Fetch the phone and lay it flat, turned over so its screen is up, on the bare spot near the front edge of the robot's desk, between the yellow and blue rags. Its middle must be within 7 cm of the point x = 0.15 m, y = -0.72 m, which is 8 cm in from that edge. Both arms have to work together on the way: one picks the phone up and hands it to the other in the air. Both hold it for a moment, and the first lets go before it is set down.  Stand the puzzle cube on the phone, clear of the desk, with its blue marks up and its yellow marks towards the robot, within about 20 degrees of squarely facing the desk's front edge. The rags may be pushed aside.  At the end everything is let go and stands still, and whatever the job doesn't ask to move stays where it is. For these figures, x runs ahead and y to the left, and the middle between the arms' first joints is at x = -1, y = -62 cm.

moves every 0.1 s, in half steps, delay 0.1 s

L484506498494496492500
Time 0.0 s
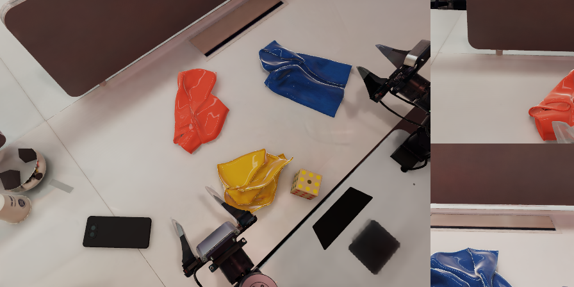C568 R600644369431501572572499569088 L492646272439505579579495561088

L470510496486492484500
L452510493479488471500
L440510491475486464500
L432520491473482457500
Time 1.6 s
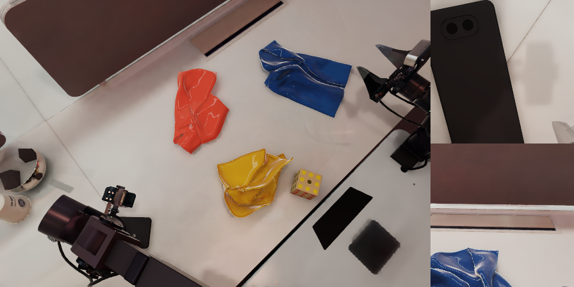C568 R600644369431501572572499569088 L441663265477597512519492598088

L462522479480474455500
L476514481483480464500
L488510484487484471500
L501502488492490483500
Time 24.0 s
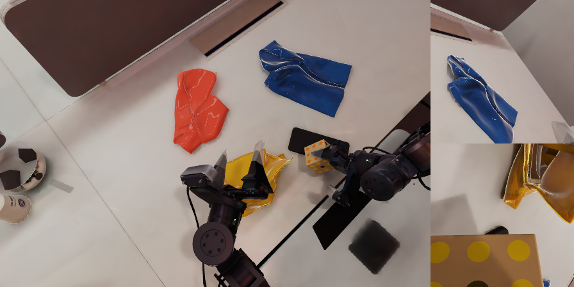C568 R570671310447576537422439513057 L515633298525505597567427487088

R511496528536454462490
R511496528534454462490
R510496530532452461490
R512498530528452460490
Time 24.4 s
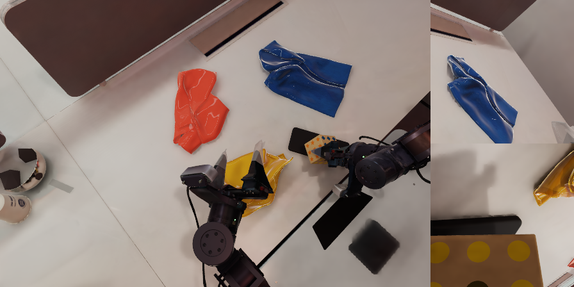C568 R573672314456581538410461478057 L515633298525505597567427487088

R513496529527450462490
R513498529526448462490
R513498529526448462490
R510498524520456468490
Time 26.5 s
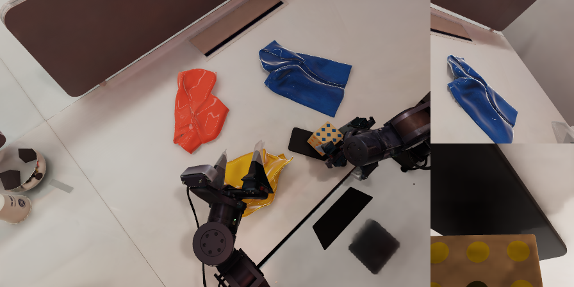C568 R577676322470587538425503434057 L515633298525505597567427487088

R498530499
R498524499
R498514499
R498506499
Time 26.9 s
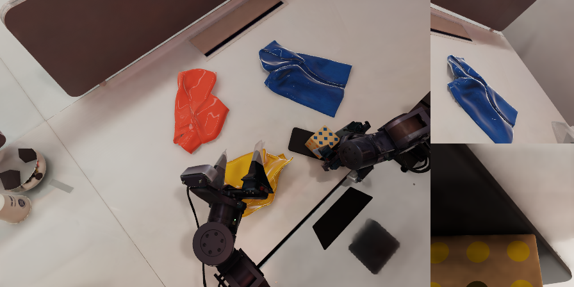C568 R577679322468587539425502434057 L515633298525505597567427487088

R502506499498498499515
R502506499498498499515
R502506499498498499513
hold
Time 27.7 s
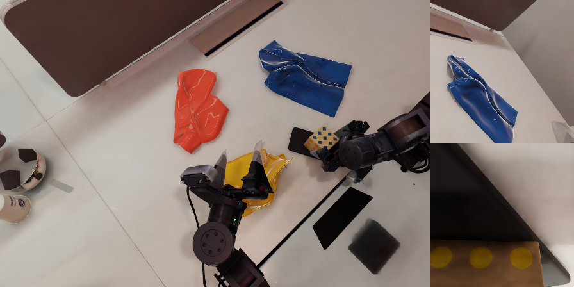C568 R577680322468587538425502433071 L515633298525505597567427487088

hold
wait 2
R505480495500500500517
R510458488500500500517
R518428482501502498509
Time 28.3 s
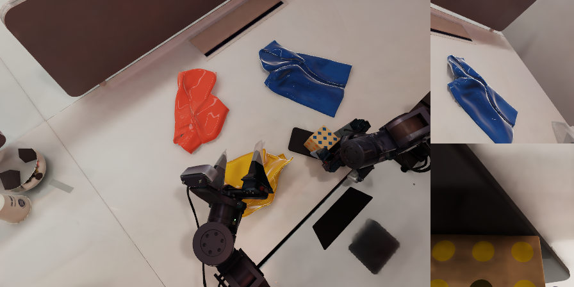C568 R577677321467587537426501433086 L515633298525505597567427487088

R524412480
R527414485
R526424489
R518458497
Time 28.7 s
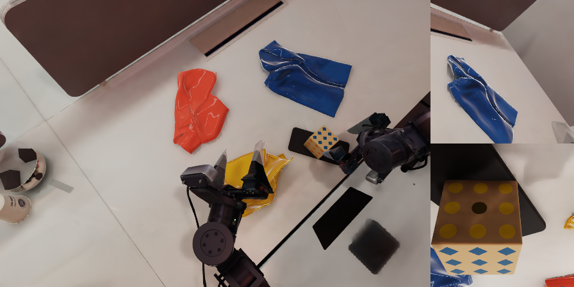C568 R580661316468587536426501433087 L515633298525505597567427487088

R510484503
R505498505
R501496502
R501496502
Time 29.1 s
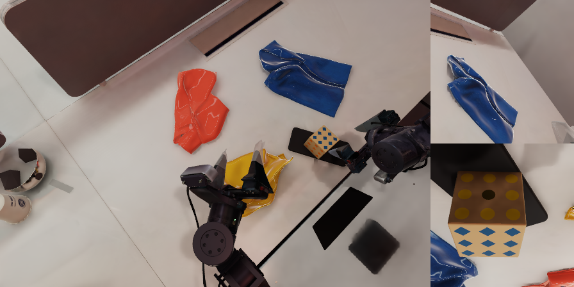C568 R582659316469588537425502433087 L515633298525505597567427487088

R501496504
R499498502
hold
hold
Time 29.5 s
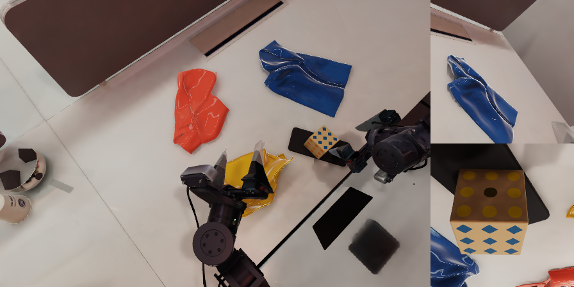C568 R582659317469587538425502434087 L515633298525505597567427487088

hold
hold
hold
hold
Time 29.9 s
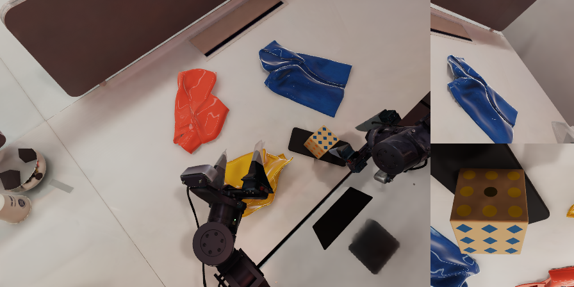C568 R582659317469587538425502434087 L515633298525505597567427487088

hold
hold
hold
hold
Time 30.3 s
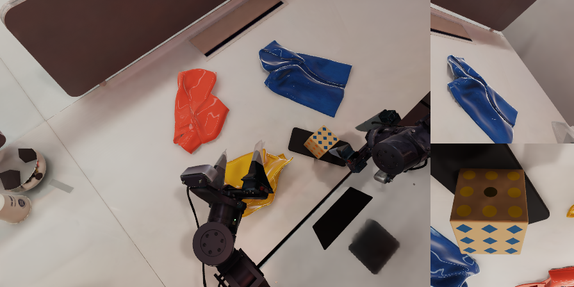C568 R582659317469587538425502434087 L515633298525505597567427487088

hold
hold
hold
hold
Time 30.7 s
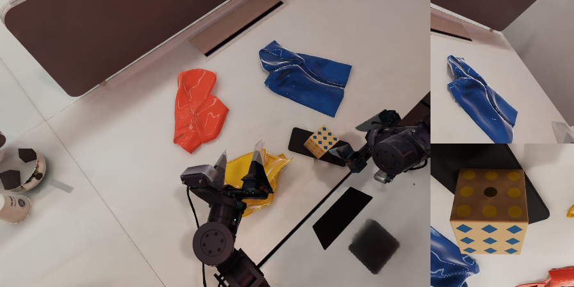C568 R582659317469587538425502434087 L515633298525505597567427487088

done
